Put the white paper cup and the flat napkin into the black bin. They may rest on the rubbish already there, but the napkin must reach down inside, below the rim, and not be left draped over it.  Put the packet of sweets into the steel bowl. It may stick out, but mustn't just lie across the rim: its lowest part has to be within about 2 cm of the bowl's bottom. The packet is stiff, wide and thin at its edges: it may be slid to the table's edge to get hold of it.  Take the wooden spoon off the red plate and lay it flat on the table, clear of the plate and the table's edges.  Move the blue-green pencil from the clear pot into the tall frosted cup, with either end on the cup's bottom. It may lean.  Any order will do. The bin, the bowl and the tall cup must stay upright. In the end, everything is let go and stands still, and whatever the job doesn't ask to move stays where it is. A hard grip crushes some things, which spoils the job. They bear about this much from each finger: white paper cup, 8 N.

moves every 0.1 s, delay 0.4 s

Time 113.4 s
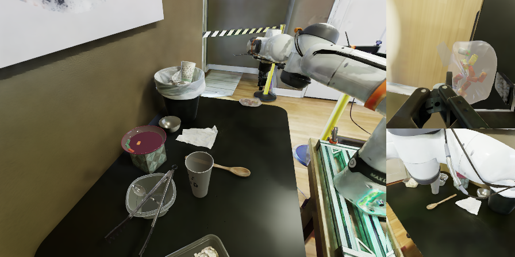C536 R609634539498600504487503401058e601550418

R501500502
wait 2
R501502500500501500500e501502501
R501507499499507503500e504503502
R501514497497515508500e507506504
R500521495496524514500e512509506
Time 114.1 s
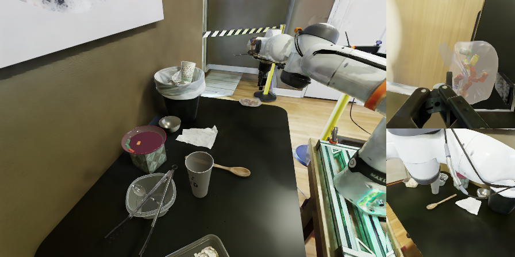C536 R610634539498600504487504401058e601550418

R500527495493533520500e517513508
R500531494490540524500e521517510
R500532494487545527500e525520511
R500530496484549530500e527522511
R500525499481550532500e528523510
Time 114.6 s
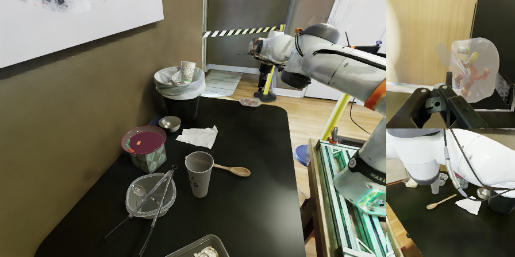C536 R609637538490599504473501404058e603551419

R501519502479550534500e529524509
R504512505478549535500e530524508
R507507508477546535500e529523507
R509501509477542534500e527522505
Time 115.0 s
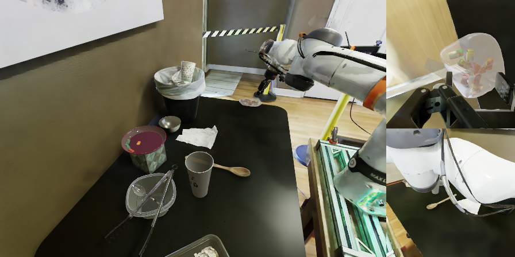C536 R609645538464593504437478426058e608555421

R511497510478537533500e526521504
R512494509480531531500e523519503
R512493507482525527500e521517502
R510494505485519522500e517515501
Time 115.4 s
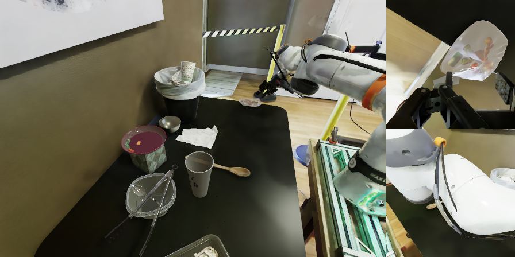C536 R612649540437576513424442470058e616560424

R506496502489512516500e512512501
R501498499493506510500e508509500
R498500497495502506500
R496501496496500504500
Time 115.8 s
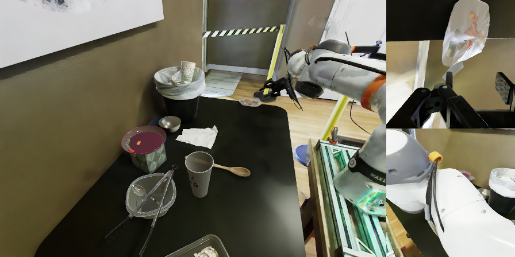C536 R617647544423558525441419505058e622564425

R496501496496499503500
R496501496497499503500
R496501496497499503500
R498503496498499502500
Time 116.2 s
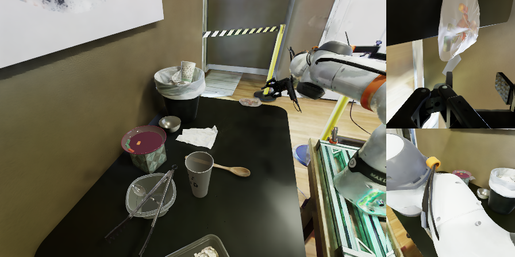C536 R618646545420553529449415514058e624565425

R500504497
R502503498
R502502499
R501500501
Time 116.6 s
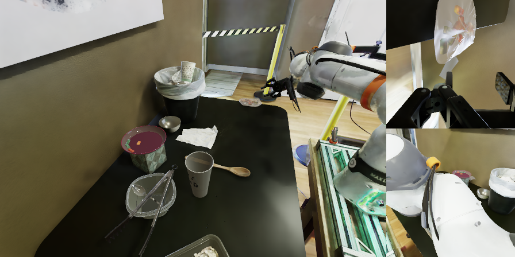C536 R617645545419551529451414516058e624565425

hold
hold
hold
hold
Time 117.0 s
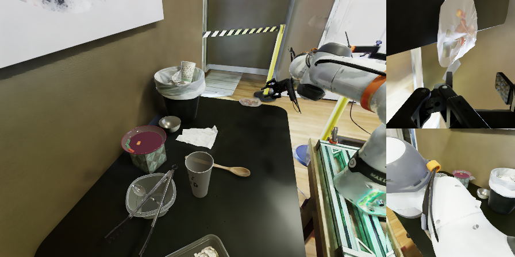C536 R618646544419551528452414517058e624566425

hold
hold
hold
hold
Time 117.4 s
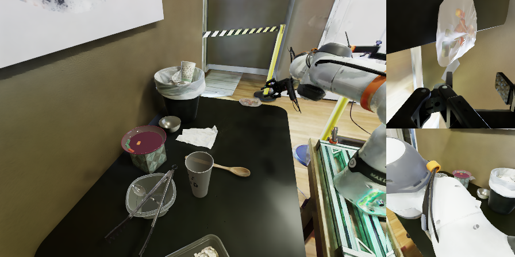C536 R617646544419551527451414516058e625567425

hold
R500508498
R501517496
R501524495
R501528495500499500500e515506501
R500529496e517505501
R499528498
R492520501
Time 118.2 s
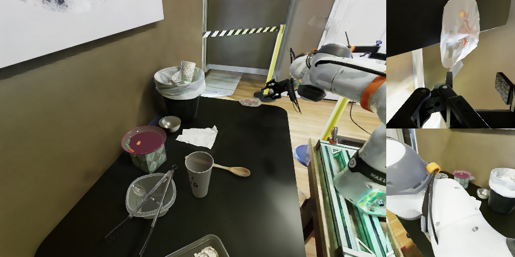C536 R618648543419552527451414517058e625568425

R485515502503499498500
R478512503502498498500e500495501
R475511503502499497500e498493501
R478506504502499498500
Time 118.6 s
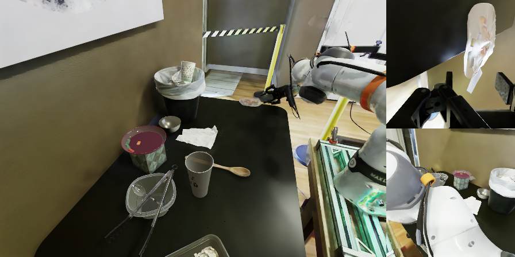C536 R618656541418551526453414519058e628571425

R483500504503499498500
R489498504502499498500
R493498502
R495499501
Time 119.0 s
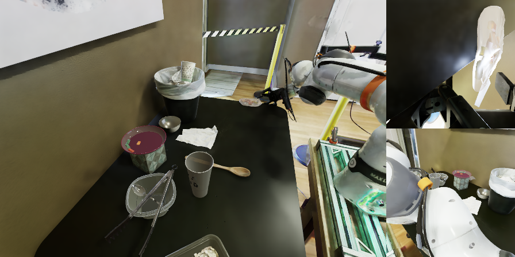C536 R612661542418551525452414518058e629572425

R497500501e501489502
R498500501e501489502
R498498501
R497492501502500499487
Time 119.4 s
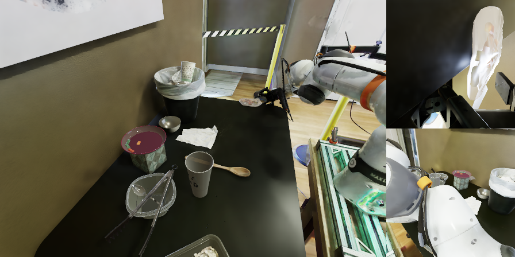C536 R608661542418551525452414517058e629572425

R497489500502500499487
R496486498501500499483
R496484495500500499492
R495482494499500499487
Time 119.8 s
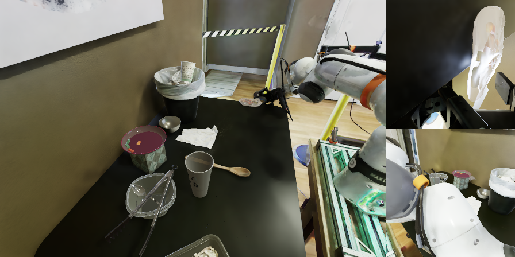C536 R608661543418551525451414517056e629570425

R493480492499500499494e484468501
R493479490499500500488e484467501
R493477490499501500493
R494478491499501500487
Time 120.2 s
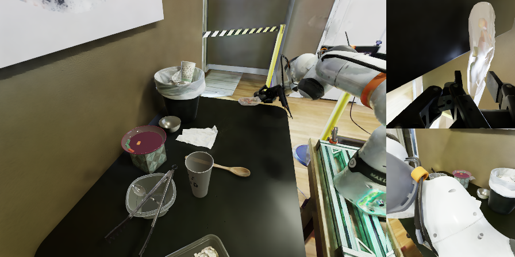C536 R607656545418551526451414515037e629567425

R494479490499501500492
R494482489499501500478
R494484488498501500484
R485485480499499497487
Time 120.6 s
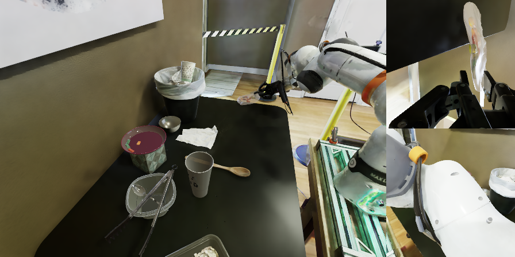C536 R605649545418551526451414515023e626560426

R476485472500498493495
R468483466501497491495
R464482462501497489495
R465481461502497488495
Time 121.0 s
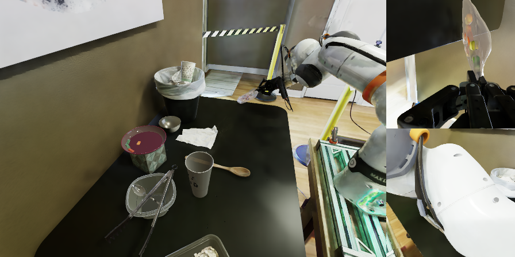C536 R604642545418551527451414515006e622554425

R479486468501499491495
R482486467501499491495
R483485467502499491495
R480483465502498490495
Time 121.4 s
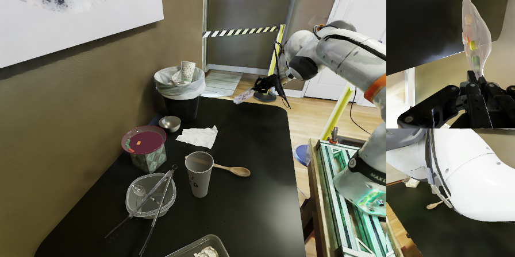C536 R593638539421556523444418510006e612545422

R485485471502499492495
R484485472502499492495
R487486473502499493495
R489487475501499493495
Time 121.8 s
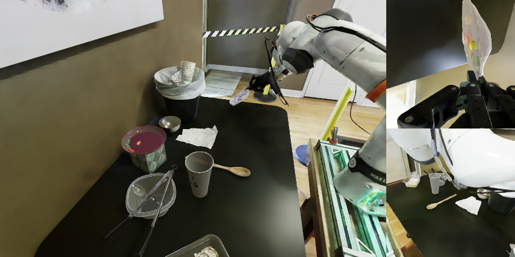C536 R584634532425563522437423507006e601537416

R493489478501499494495
R495490481501500495495
R498491484501500496495
R499492485501500496495
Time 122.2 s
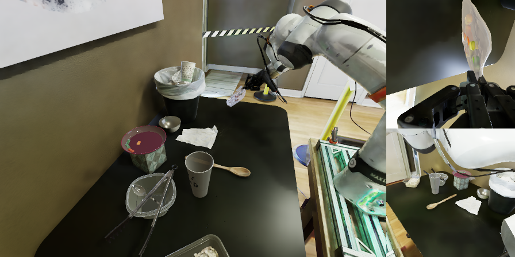C536 R577630525429567521432427503006e594531409

R500492487501500496495
R500492488501500497495
R500492488501501497495
R502493489501501497495
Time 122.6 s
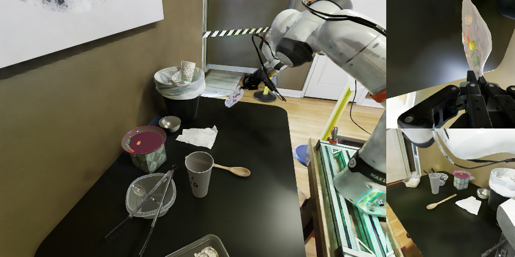C536 R572628522432570520428430501006e590527405

R503493490
R503493490
R504494491
R505495492
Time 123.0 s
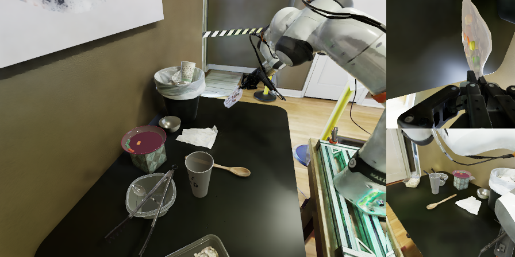C536 R570627520433572520427432500006e589526403

R506495493
R507495494
R506495495
R503496496
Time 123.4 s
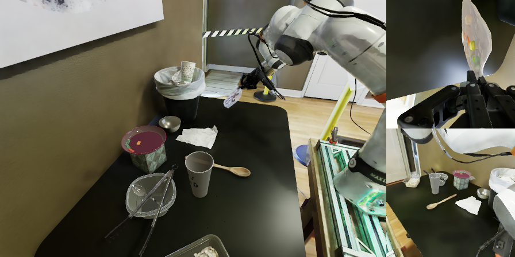C536 R569626519434572520426432500006e587525402

R501498498
hold
hold
hold
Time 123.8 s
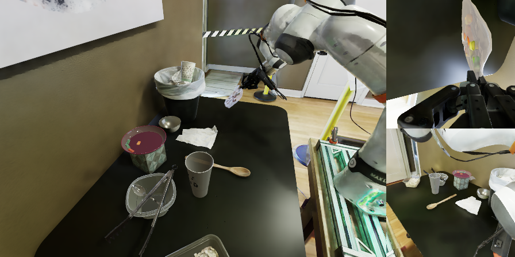C536 R571625517435573521426433501006e587523400

R500501502
R500501502
hold
hold
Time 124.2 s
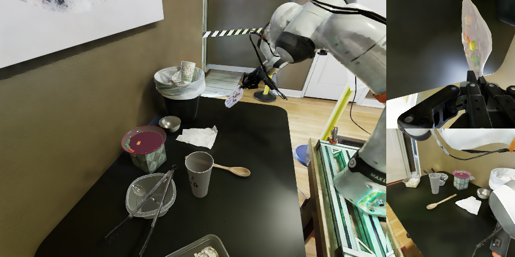C536 R571625517435573521426433501006e587522400

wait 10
R500502501
R500502500
R500502500
hold
hold
hold
hold
hold
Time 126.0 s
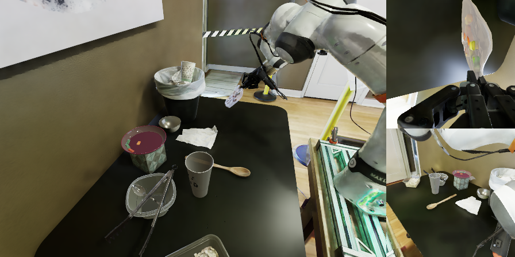C536 R571625517435573521425433500006e587523400

R492493489500497494495
R484486478501494489495
R485485479501495489495
R480478472502494488495
R481476465501494486495
R485476464501495487495
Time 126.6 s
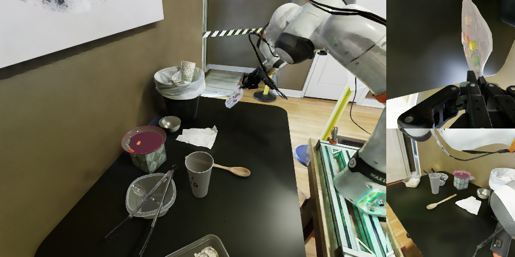C536 R571625516436575520424435499006e586523399

R483473461500494486495
R482473458500494486495
R485475460500494487495
R484475459500494487495
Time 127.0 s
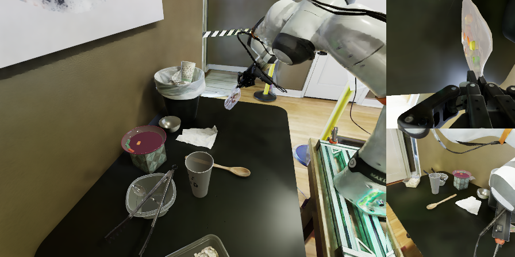C536 R564621511446583516416447489005e581521392

R484475458499493486495
R486477461499493488495
R483477461499492488495
R482477459499491489495
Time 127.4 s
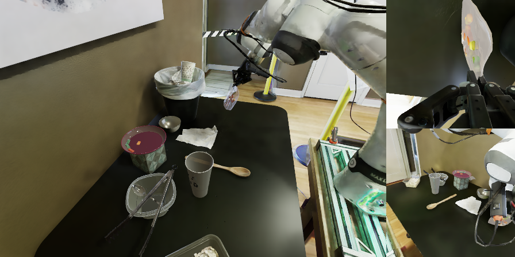C536 R557615502459590513410461480005e576517381

R482478461499491490495
R479478459499490491495
R477478457498489491495
R479479459498489492495
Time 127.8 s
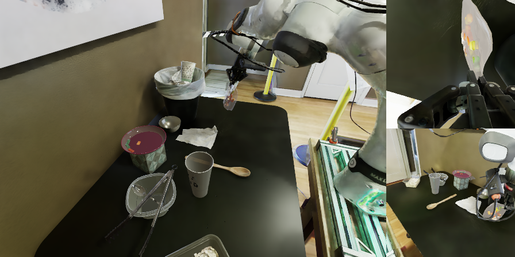C536 R551609493472595510408476470005e572515370

R477480459498488492495
R474480460499486493495e497497468
R475481463499487493495e497498471
R473482465500485494495
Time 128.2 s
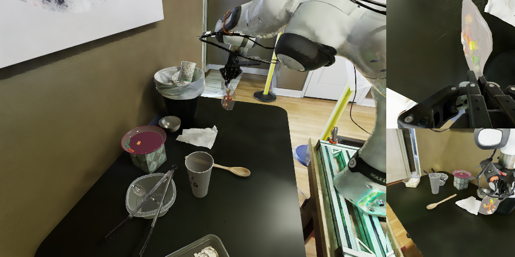C536 R543603484482598510410488458005e570513361

R472483467501483493495
R475486471501484494495
R473486471502482495495
R471487471503481495495
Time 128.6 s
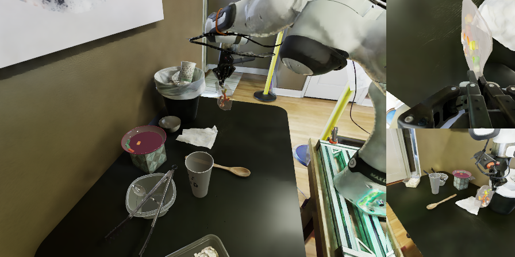C536 R534599474489599509416495446005e569513353

R476488475503483496495
R473489475504482496495
R470489476505481496495
R475491481505484497495
